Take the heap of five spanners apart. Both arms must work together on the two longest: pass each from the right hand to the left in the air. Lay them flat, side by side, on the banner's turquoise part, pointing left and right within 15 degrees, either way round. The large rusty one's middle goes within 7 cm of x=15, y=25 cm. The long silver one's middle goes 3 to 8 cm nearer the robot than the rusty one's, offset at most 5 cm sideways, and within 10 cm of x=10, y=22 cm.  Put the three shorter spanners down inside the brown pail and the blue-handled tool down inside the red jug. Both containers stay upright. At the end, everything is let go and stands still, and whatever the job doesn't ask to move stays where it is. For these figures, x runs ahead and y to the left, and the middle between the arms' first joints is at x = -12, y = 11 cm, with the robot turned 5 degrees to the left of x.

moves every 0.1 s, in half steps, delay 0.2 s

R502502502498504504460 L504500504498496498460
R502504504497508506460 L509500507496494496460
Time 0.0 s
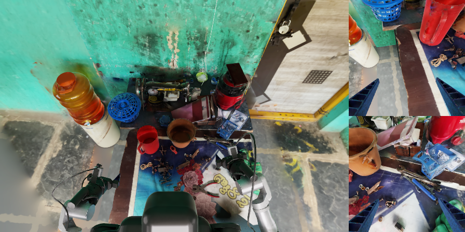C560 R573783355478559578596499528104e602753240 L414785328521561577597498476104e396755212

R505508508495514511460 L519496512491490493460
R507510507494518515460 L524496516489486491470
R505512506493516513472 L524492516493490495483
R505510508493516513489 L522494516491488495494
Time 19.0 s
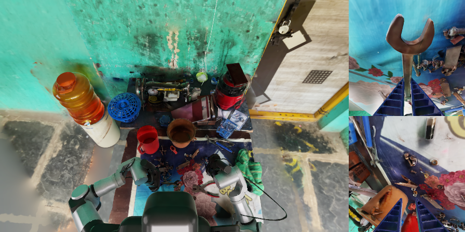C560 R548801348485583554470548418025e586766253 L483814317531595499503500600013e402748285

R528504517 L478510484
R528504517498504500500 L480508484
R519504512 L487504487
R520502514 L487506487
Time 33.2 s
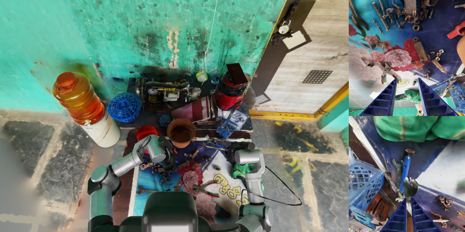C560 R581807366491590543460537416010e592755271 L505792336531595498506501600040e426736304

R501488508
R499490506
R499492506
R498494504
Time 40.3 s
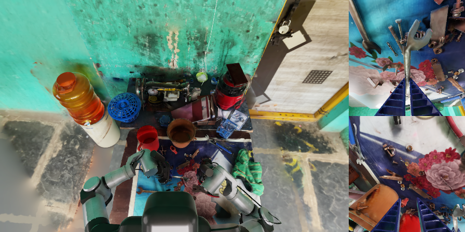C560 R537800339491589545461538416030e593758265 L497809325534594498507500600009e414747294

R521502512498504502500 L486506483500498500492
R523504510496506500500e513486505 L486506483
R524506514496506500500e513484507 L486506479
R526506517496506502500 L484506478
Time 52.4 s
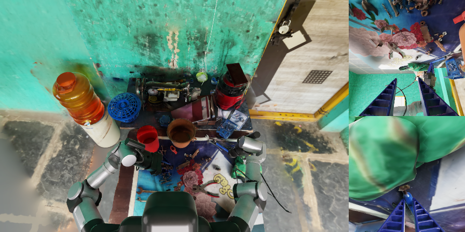C560 R591825369488598517418500442016e585741293 L496780330564577496506500600040e403743290

L512480521499500494500
L512480519499500494500
L514478519499500494500
L514478519499500494500
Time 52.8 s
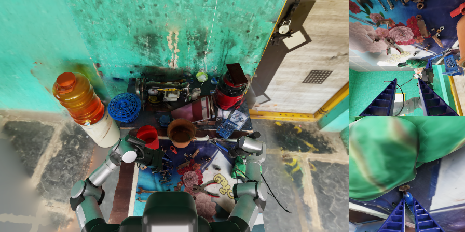C560 R591825369488598517418500442016e585741293 L498776334566575496506500600040e405743292

L509486513
R496490502 L507486511500500496500
R494482505 L512482515499500494500
R498484502 L509484513
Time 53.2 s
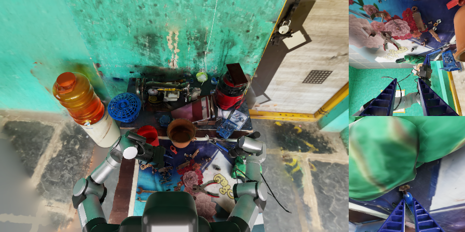C560 R591824369488598517418500442016e585741293 L500773337569573496506500600040e408742294

R498482500 L505492506
R494478501
R494472503
R494474501
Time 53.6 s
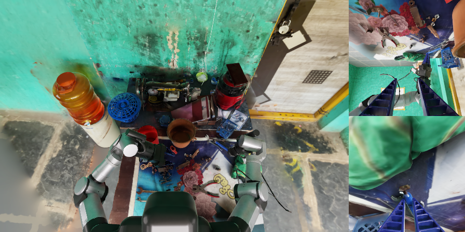C560 R589821370488598517418500442016e586741292 L502771339570571496506500600040e409741295

R496482500
R494484497
R491482493
R491484493
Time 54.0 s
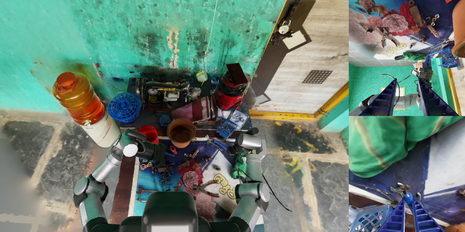C560 R587816370488598517418500442016e587740291 L502771339570571496506500600040e409741295

R491486493
R493486493
R493486495
R495488494
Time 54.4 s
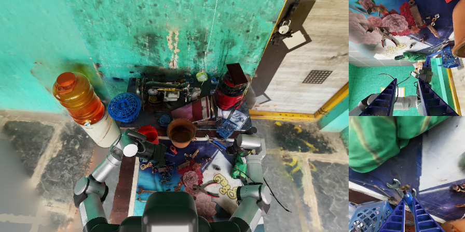C560 R585813369488598517418500442016e589741289 L502771339570571496506500600040e409741295

R495490494
R495490494
R496492496
R496492496
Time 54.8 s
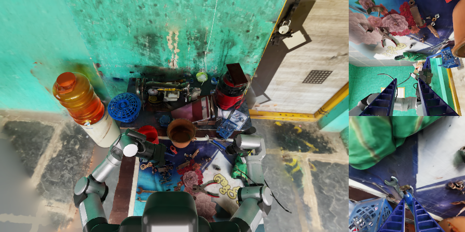C560 R584811368488598517418500442016e590742288 L502771339570571496506500600040e409741295

R495494494
R498492496
R497492494
R495492494
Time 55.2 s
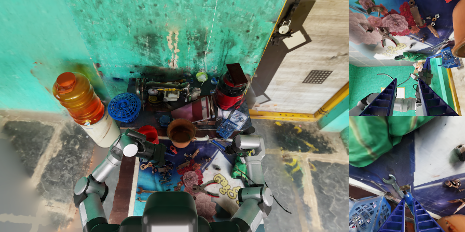C560 R583810368488598517419500442016e591742288 L502771339570571496506500600040e409741295

R495494494
R498492496
R498492496
R495492494
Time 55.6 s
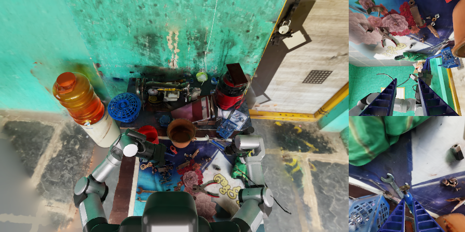C560 R582808367488598517419500442016e591742287 L502771339570571496506500600040e409741295

R495494494
R500496498
hold
hold
